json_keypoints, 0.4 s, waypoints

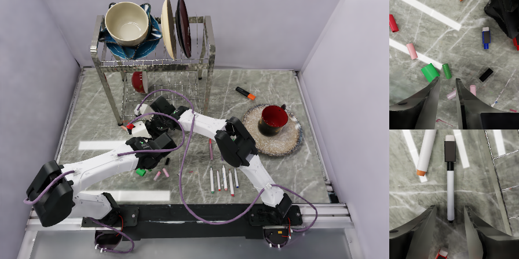R 352 166 21, 19 62 -76, 96 -28 0, 41. L 202 181 95, 56 29 -77, 46 -89 -1, 24. Camera -172 20 956, 50 -3 -87, -1 -100 2
{"right": {"points": [330.0, 91.1, 112.4, 322.9, 174.7, 21.3, 381.7, 157.2, 21.3]}, "left": {"points": [134.5, 145.8, 187.5, 211.6, 161.6, 94.3, 191.5, 200.7, 94.7]}}

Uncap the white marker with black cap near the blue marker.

{"right": {"points": [328.7, 89.8, 108.5, 320.8, 172.4, 16.5, 379.7, 154.9, 16.2]}, "left": {"points": [134.4, 146.1, 187.7, 211.3, 162.0, 94.4, 191.3, 200.9, 94.8]}}
